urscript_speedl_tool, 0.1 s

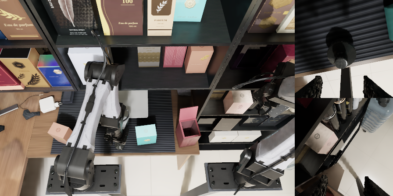R 443 718 355, 37 88 30, 54 6 -84, 43. L -140 1030 313, -1 100 -2, 97 0 -24, 48. Camera 1132, 0 89 47, 100 0 0

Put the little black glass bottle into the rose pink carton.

speedl(in_tool([-0.005, 0.001, 0.003, 0.00, 0.00, 0.00]), a=5) # right
rq_move(139) # right
speedl(in_tool([0.000, 0.000, 0.000, 0.00, 0.00, 0.00]), a=5) # left
rq_move(125) # left
